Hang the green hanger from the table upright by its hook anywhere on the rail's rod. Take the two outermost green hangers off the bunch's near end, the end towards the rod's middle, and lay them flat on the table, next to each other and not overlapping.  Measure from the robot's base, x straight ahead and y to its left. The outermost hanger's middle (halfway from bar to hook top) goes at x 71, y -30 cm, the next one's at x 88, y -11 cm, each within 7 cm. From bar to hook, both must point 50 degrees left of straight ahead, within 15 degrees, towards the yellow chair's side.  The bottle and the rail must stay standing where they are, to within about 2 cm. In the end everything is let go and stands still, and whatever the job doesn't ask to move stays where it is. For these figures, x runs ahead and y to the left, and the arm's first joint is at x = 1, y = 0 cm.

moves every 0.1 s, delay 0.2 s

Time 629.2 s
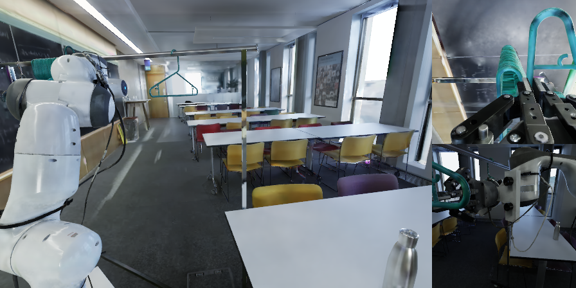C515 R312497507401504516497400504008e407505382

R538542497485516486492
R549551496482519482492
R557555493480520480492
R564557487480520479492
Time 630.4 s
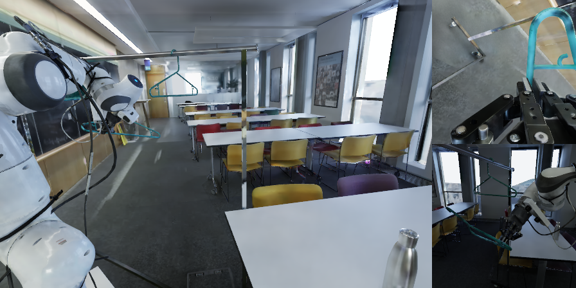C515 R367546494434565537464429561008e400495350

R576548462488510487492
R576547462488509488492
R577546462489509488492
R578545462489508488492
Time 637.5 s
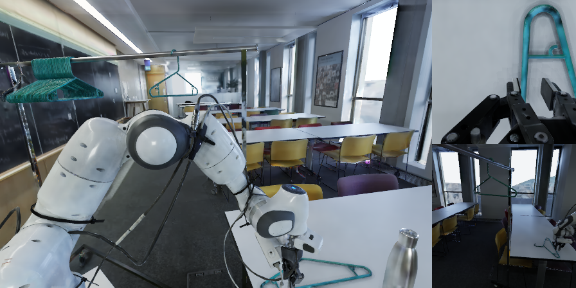C515 R556658392502600501485499599032e466522361

R454465532503496506500
R441476545505495507500
R432482554506494508500
R422484562507493509500
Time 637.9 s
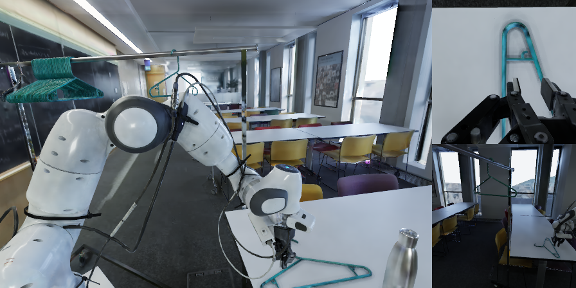C515 R548644399499600504483496599032e457514361

R417482566507492510500
R414480568507492510500
R413477568508491510500
R414476568508491509500
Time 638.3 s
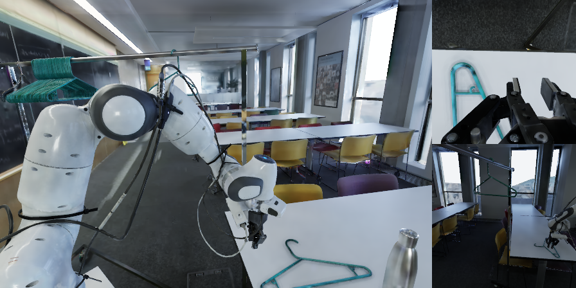C515 R526640419491599511478487597031e448509363

R414476567508491509500
R415475566508491509500
R416475566508491510500
R417474566509491510500
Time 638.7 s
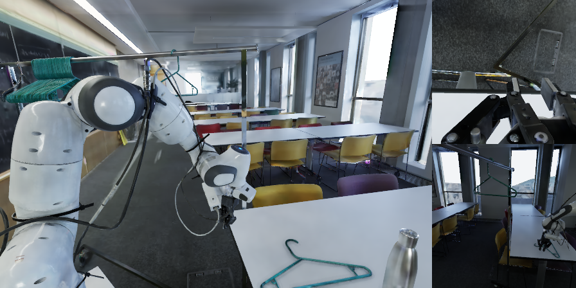C515 R500634441481596519472477593031e439504365

R418474566509491510500
R418473566509490510500
R418472566510490510500
R418470567510490511500
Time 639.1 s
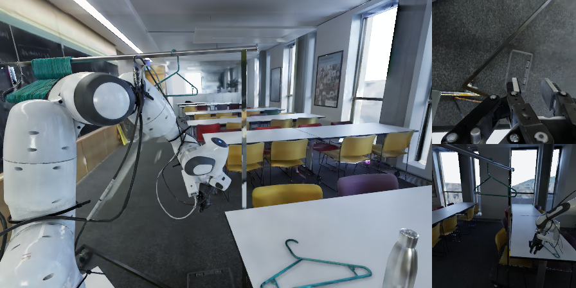C515 R474627461470592525468465588031e432502367

R419467569511490511500
R420465570511489512500
R420464572511489512500
R420463572512489513500
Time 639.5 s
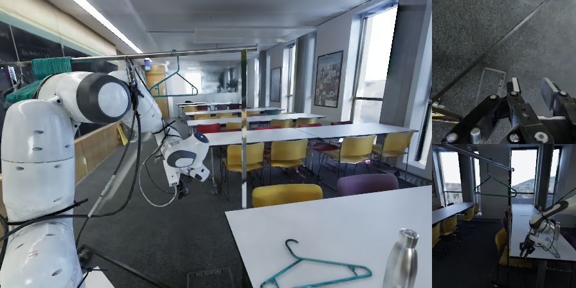C515 R448619479460586531465454582031e427502370

R419463573512489514500
R419462572513488515500
R419461572513488515500
R420457570514488516500
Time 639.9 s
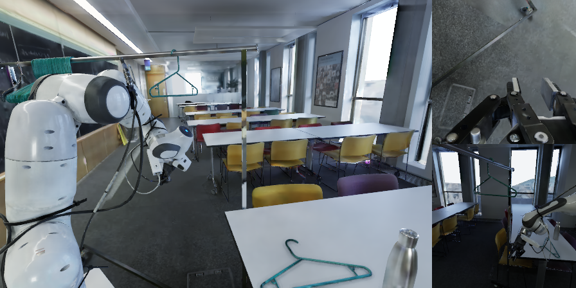C515 R422609497449578536462443573031e424503374

R420454569514487516500
R420449565515487517500
R421445561515487517500
R422439553516486518500
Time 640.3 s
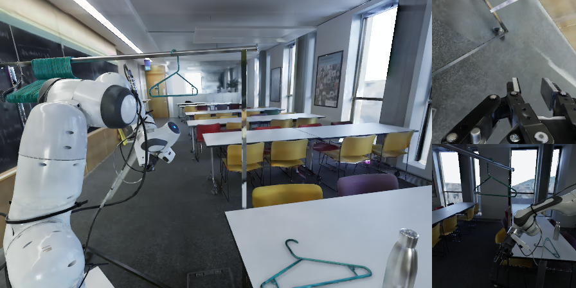C515 R399598511438569538462432562031e424506380

R424433547517486519500e514527533
R429425535517486520500
R434418525518485520500
R441413516518485520500
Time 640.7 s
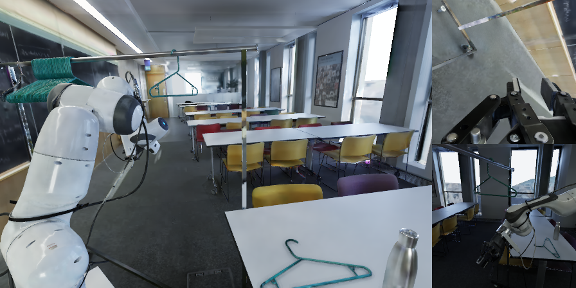C515 R373583523425555538465419548031e424510387

R445410510518486520500
R448411507517487519500
R450412506516487518500
R451415507515488517500
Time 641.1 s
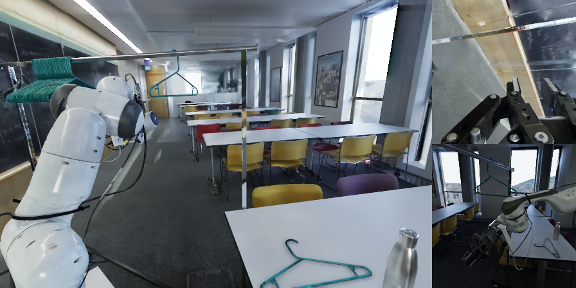C515 R349558525412534533475407528031e424512390

R452417509515489517500
R453421511513490516500
R455424513512490515500
R459430516510492514500
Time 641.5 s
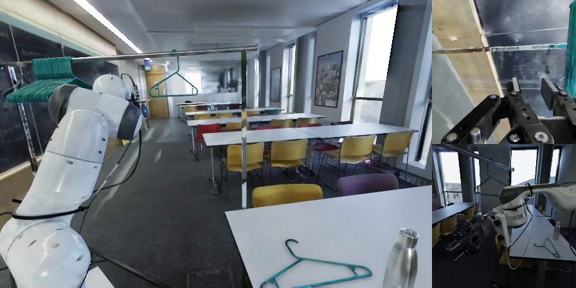C515 R331536523405519526484402513031e421514392

R463436519509493512500
R471448521506495510500
R478457524504497507500
R488469525502498505500
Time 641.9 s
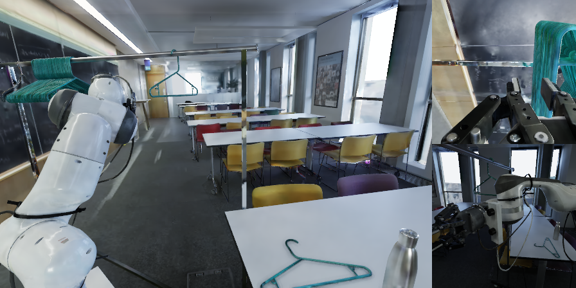C515 R316519522402508520493400503031e417517397

R495477525500500504500
R504485522500500503500
R510491520499501503500
R514494518
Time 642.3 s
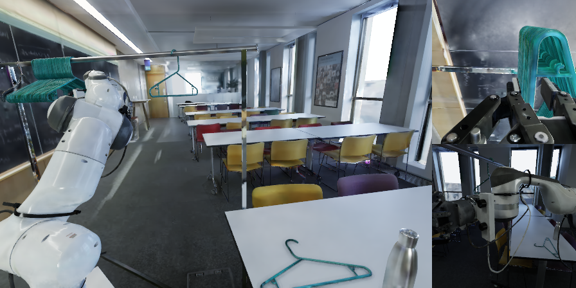C515 R306509524401503516497400499031e410522403

R515496516
R514497515
R513497513
R511496512
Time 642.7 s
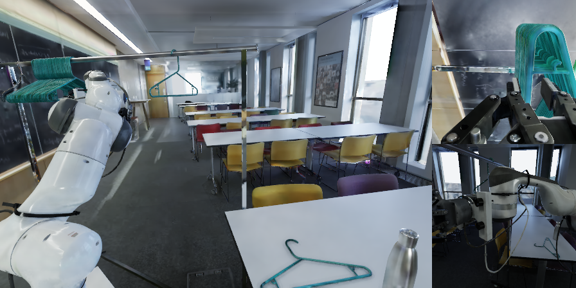C515 R305508526401502516498400500031e409524405

R509495508
R506494504
R503495501
R500496499
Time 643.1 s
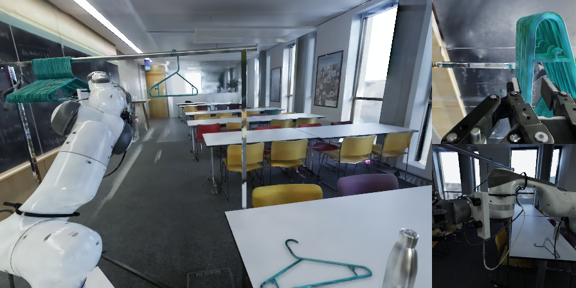C515 R308508529401501517499400501031e409526406

R499498498
R499500498
R500501499
hold
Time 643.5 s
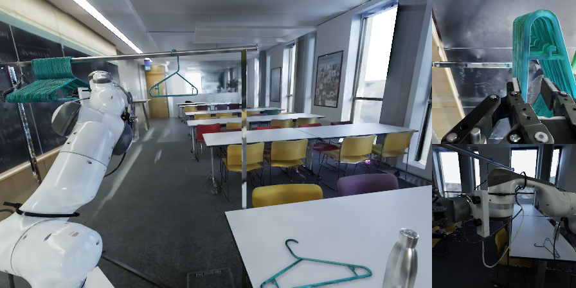C515 R308507529401500517500400500031e409527407

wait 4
R495501499
R490501500
R484501501
R481501503
R481499506
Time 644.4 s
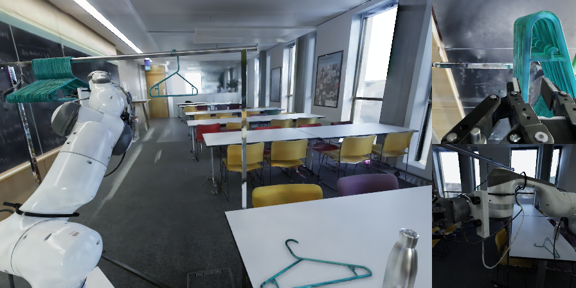C515 R308507529401500516500400500031e408527407

R483498508
R486498511
R488498512501502502500
R492499512501502502500
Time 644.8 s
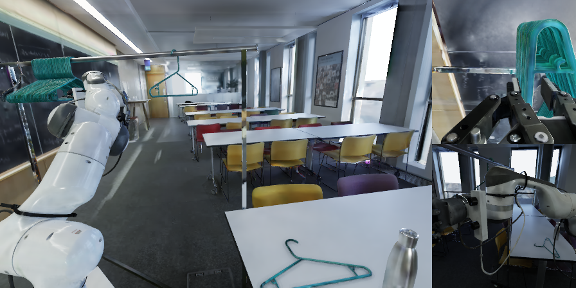C515 R302507527401503515497400500031e405528408

R496498511500503502500
R498498510500503502500
R500498509500503502500
R500498508500502502500
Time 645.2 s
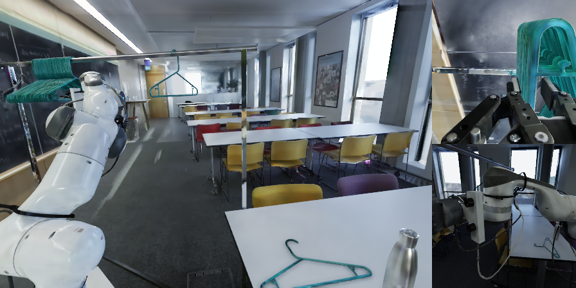C515 R299508528401503515497400500031e402530409

R500499508500502502500
R499499507
R499500505
R499499503
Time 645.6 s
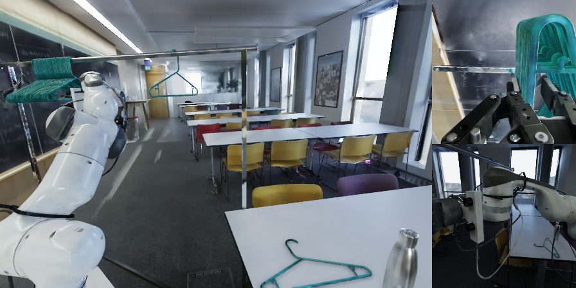C515 R299507529401502516498400500031e402531409

hold
hold
R501498499
R500499498
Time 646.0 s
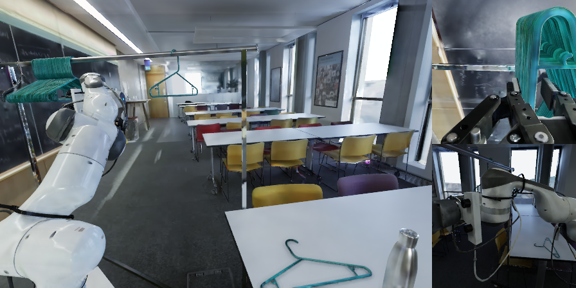C515 R299507531401501517499400500031e401532410

hold
R500500498
R500501498500500500468
R500501499500500500468
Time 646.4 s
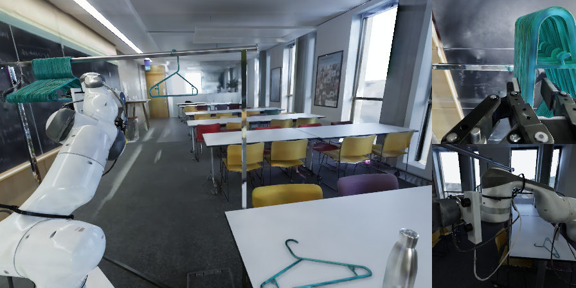C515 R299507531401501517499400499031e401532410

R501501499500500500472
R501501499500500500481
R501501499500500500491
R501501499500500500492
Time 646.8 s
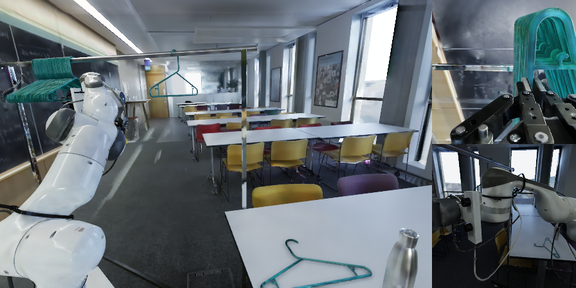C515 R299507530401500517500400499009e401532410

R507500498500500499492
R512499497
R519495496
R523491494
R523482491
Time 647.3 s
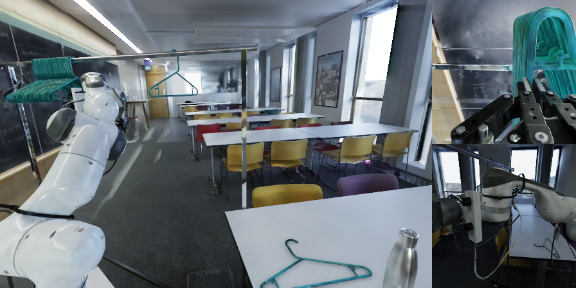C515 R300506531401500517500400500008e402532410

R520474489
R515474488
R509475488
R505483490
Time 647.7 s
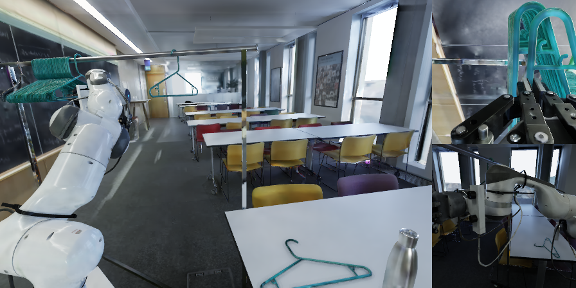C515 R307502531402500518500400499008e405530409

R502489492
R502494494
R502496495
R502496495
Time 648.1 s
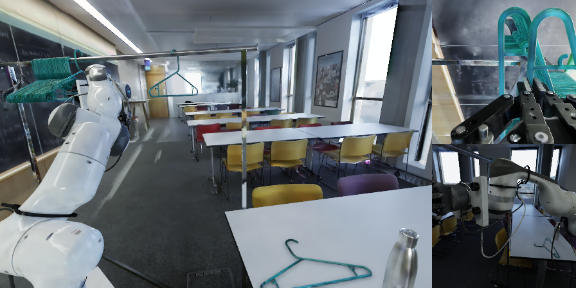C515 R308498530402500518500400500008e406528408

R502496495
R502496496
R501496498
R500497499
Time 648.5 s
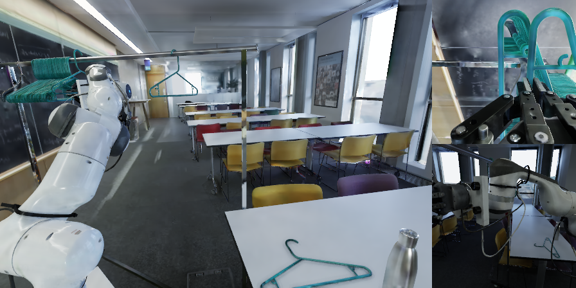C515 R309498529401500517500400500008e406528408

R498499500
R497500500
R497501500
R498501501
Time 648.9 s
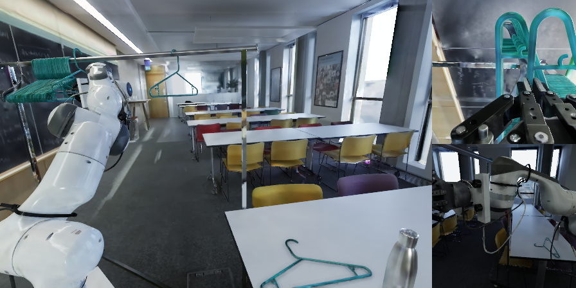C515 R309497529401501516499400499008e406528407

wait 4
R501500494
R501500487
R501500469
R501501453
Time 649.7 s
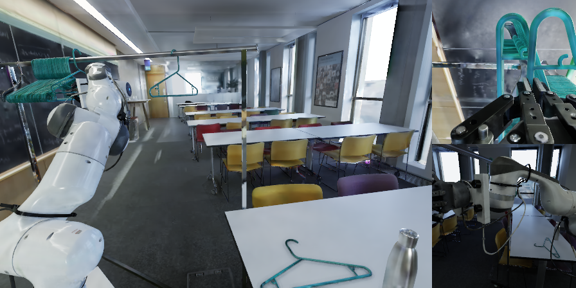C515 R309497528401501516499400500008e406527407

R502506439
R502514432500503496492
R504526440498505492492
R506538450496507489492
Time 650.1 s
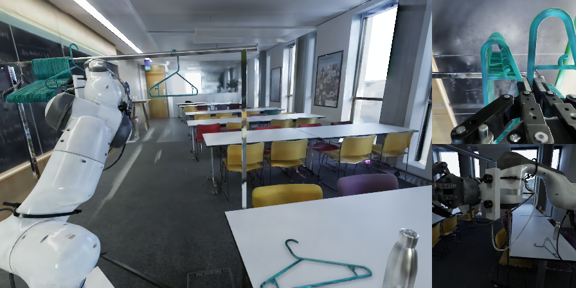C515 R309491518401495513505400500008e411518399

R513550468492511485492
R519556481489513483492
R532565489485516480492
R543569491481518479492
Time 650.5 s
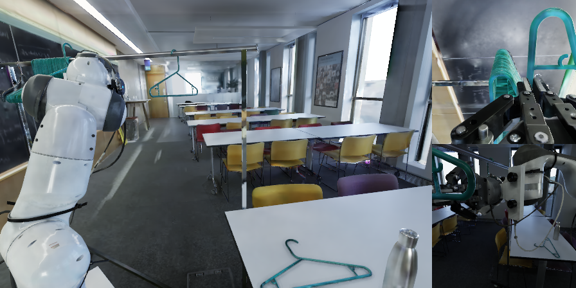C515 R311494505401502517499400504008e414506383

R559575488479520478492
R570580482478521476492
R580583475478521476492
R586583471479521477492
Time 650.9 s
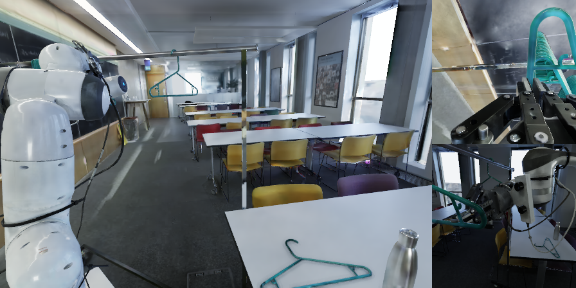C515 R323510504407523528483404521008e409500370

R590581466480520478492
R592580463481519480492
R593579460481517480492
R594579459481516481492
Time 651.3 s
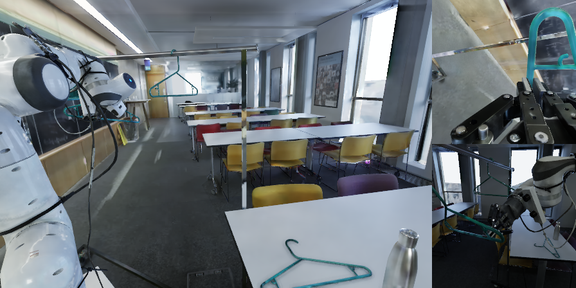C515 R343526499418544536471413540008e398497357

R594577457482514483492
R595575456483513484492
R595574455483513485492
R594572454484512486492
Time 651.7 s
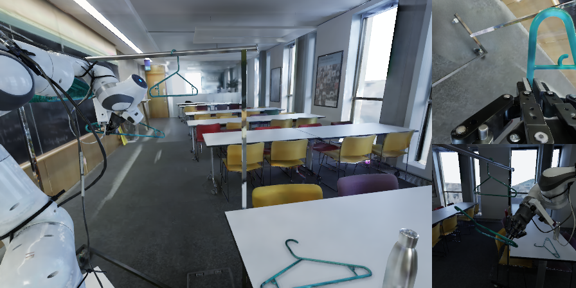C515 R374547490435565539464429560008e389497348

R593571453484511487492
R593569452484511487492
R593568452485510487492
R593567453486509488492
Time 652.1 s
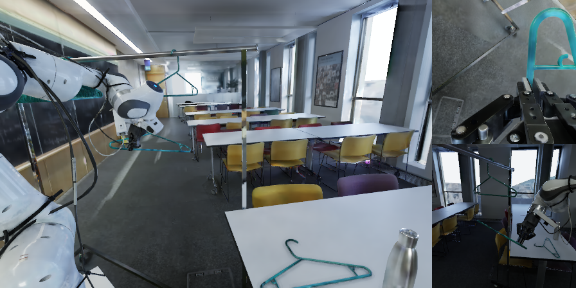C515 R403565480450579536463443574008e387497347

R593566454487509488492e521497513
R593567456488508489492
R593567457488507489492
R593567457488507490492
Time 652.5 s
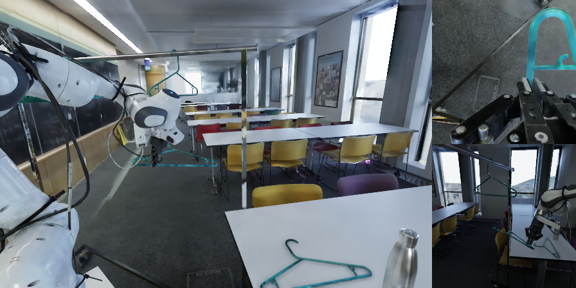C515 R432580467465589529467459585008e391497350

R593567457488506491492
R592566457488506492492
R592565458489506492492
R591564460489507493492
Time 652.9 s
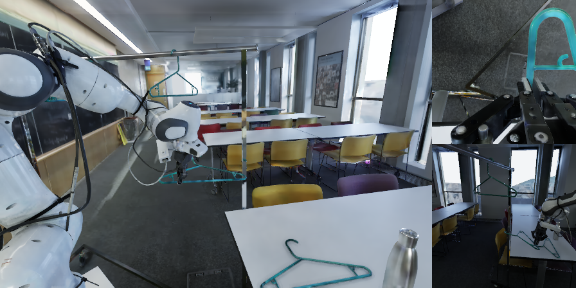C515 R462596455479595521471473592008e402496354

R590563462490507493492
R590561465491507494492
R588562476492506495492
R587564486493505496492
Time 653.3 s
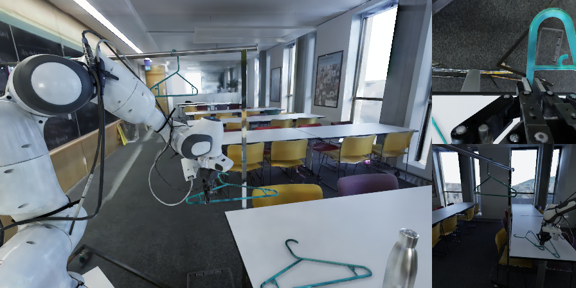C515 R491613441492599511477487596008e420497357

R581565503495504498492
R575567517496503499492
R566566531e578559530
R559565541499500500492e568564536
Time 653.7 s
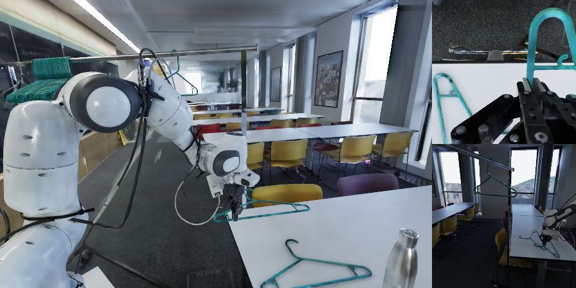C515 R515626433499600503482497598008e440503359

R551561547
R546558550
R541553548
R537550544
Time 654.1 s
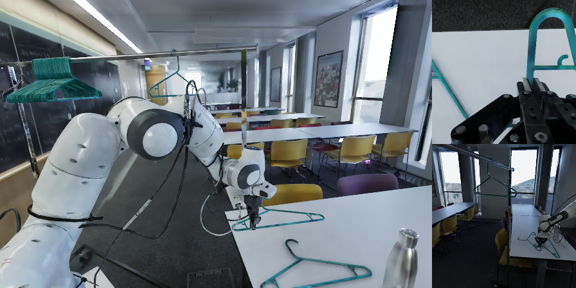C515 R534642440501600501485499599008e460518367

R527547533
R518545524498499502492
R509538515498499502492
R503531508498499502492
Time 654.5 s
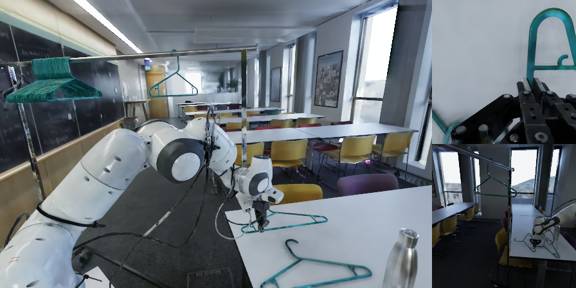C515 R545655452502600502485498599008e470535376

R500521505
R498513502
R496508501
R495506501
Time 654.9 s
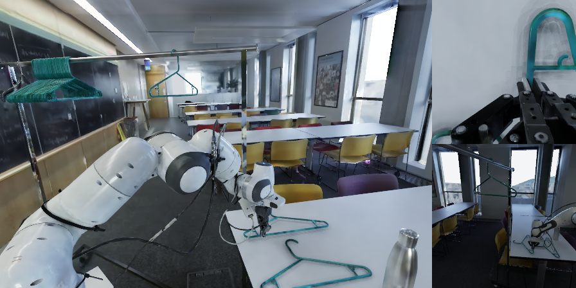C515 R548664456502600502485499599008e473544379

R494506500499499502492
R493507500499499503492
R494507501
R495505502
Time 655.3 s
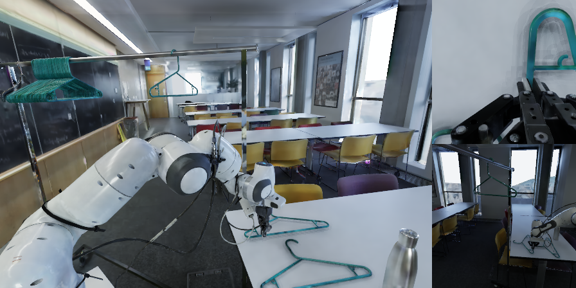C515 R548664456502600501485499599008e473544379

R497503502
R499501502
hold
hold
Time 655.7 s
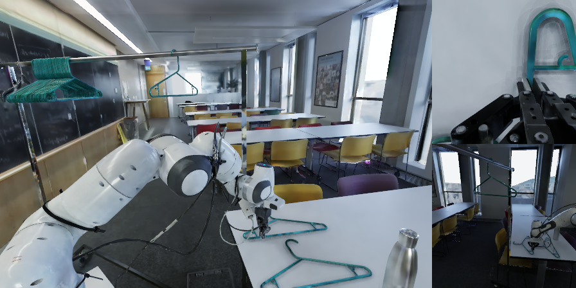C515 R547666456500600500485500599008e473546380

hold
R500499499500499500523
R500499499500499500523
R500499498500499500522
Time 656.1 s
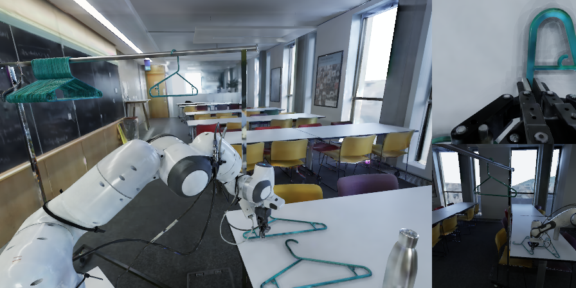C515 R547666457500600501485499599008e473546380

R499499498500499500513
R499493498
R499487499
R498469498
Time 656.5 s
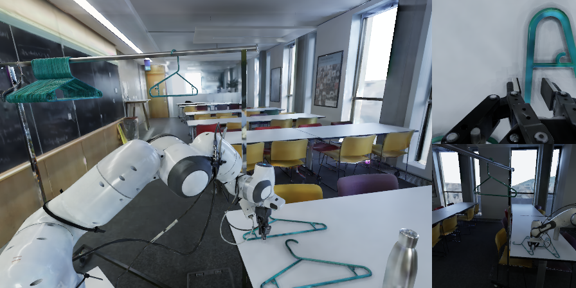C515 R547665456500600501485499599032e473546380

R496453497
R488438489
R479429482
R461430469499500501540
